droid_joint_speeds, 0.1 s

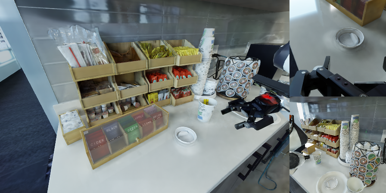R joints 18 -10 -44 -164 93 132 27, 404 -15 108, 61 59 -52, 69 -73 -2, 88. Camera 378 476 418, 63 -62 -47, -71 -71 -2

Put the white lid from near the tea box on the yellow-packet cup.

[0.21, 0.62, 0.23, 0.12, 0.93, -0.49, -0.29, 0.00]
